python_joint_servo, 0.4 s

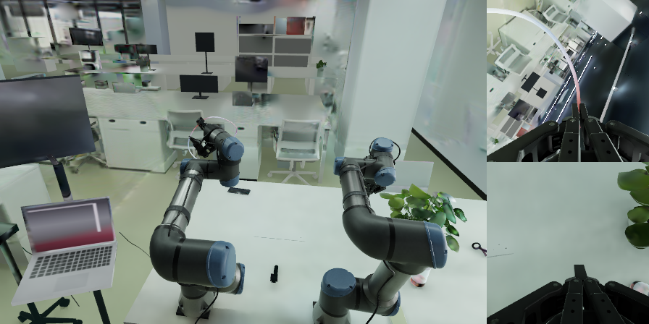R joints -94 -68 -110 -74 89 2, 399 -448 360, 31 -4 -95, -13 -99 0, 0. L joints -89 -52 -116 -11 127 234, 337 311 690, 79 62 1, -36 45 82, 3. Camera -836 -41 1103, 89 13 -44, 14 -99 0
right.servo_j([-1.649, -1.191, -1.911, -1.287, 1.555, 0.040])
right.gripper.move(0.000)
left.servo_j([-1.560, -0.915, -2.024, -0.201, 2.221, 4.090])
left.gripper.move(0.003)

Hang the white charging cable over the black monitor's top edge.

left.servo_j([-1.288, -0.875, -1.883, -0.385, 2.208, 4.090])
left.gripper.move(0.000)
